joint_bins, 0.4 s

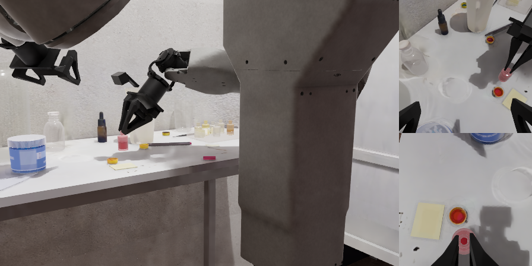R joints -14 -12 55 102 19 -45 53, 347 231 80, -2 67 -74, 100 4 0, 10. L joints -41 41 31 -121 17 24 59, 360 380 202, 49 -62 -62, -79 -62 0, 89. Camera -575 623 245, 82 -55 -18, -55 -83 0

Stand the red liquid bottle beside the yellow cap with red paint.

134 132 123 124 137 134 131 0 128 128 128 128 128 128 128 252
